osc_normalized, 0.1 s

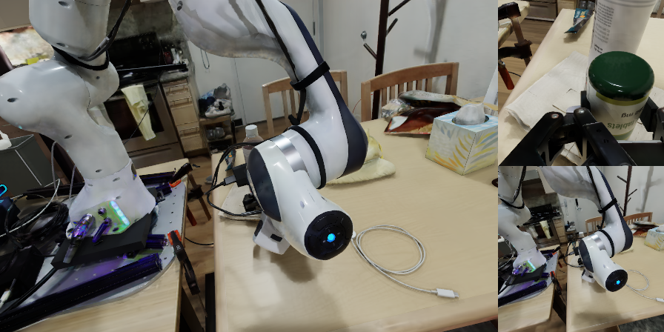R 361 -70 79, -10 91 -41, 99 13 3, 49. Camera 298 -599 480, 6 85 -52, 97 -17 -17

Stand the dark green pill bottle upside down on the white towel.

[0.003, 0.000, 0.002, 0.002, -0.002, 0.005, 0.80]
